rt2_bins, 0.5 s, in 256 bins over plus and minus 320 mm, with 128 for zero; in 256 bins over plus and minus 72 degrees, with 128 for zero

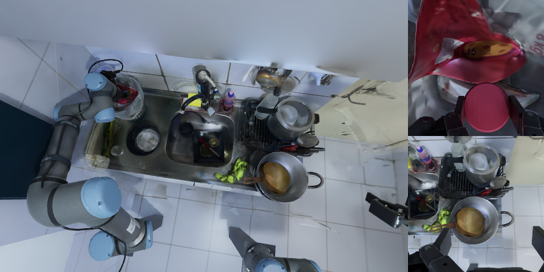R 323 -471 804, 49 2 -87, 4 -100 -1, 88. L 695 476 320, 24 9 -97, 46 -88 3, 51. Camera 255 -40 1312, 29 4 -96, 15 -99 0

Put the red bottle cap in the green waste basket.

0 128 128 128 128 128 128 0 128 128 120 128 128 128 224
